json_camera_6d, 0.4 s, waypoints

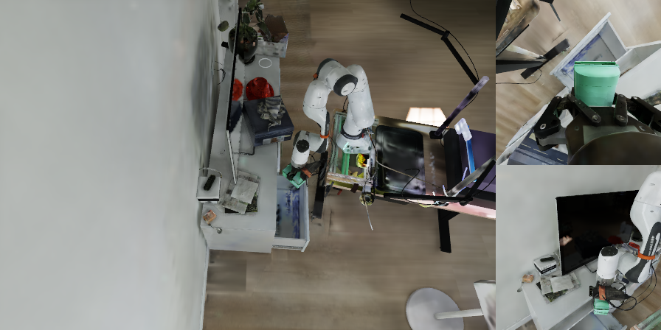R 289 64 1943, 1 48 88, -72 61 -33, 74. Camera 2320, 0 -50 -87
{"arm": {"position": [0.289, 0.064, 1.943], "rotation": [0.689, 0.631, -0.356, -0.724, 0.607, -0.327], "gripper": 0.074}}

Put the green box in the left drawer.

{"arm": {"position": [0.301, 0.200, 2.050], "rotation": [0.688, 0.627, -0.365, -0.725, 0.594, -0.349], "gripper": 0.034}}
